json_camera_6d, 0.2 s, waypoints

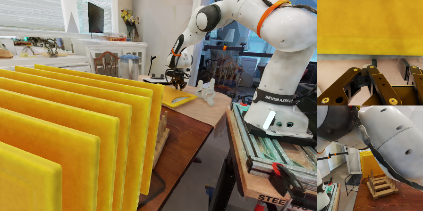R 167 -123 1280, 1 87 49, -75 -32 59, 38. Camera 420, 7 -91 -41
{"arm": {"position": [0.167, -0.123, 1.280], "rotation": [-0.667, 0.373, -0.645, -0.745, -0.319, 0.585], "gripper": 0.038}}

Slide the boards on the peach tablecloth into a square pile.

{"arm": {"position": [0.149, -0.116, 1.262], "rotation": [-0.680, 0.357, -0.640, -0.733, -0.324, 0.598], "gripper": 0.038}}
